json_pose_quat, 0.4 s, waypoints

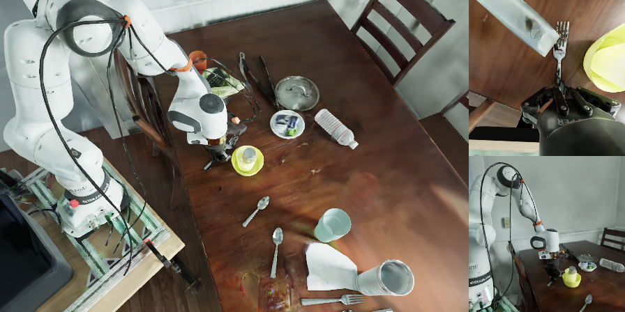R 387 -154 16, 0 0 -100, 8 -100 0, 13. Camera 47 -571 1066, 33 32 -89, 71 -70 2
{"arm": {"position": [0.387, -0.154, 0.016], "rotation": [0.002, -0.999, -0.041, -0.002], "gripper": 0.013}}

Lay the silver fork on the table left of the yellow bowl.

{"arm": {"position": [0.387, -0.155, 0.015], "rotation": [-0.001, -0.999, -0.043, -0.001], "gripper": 0.000}}
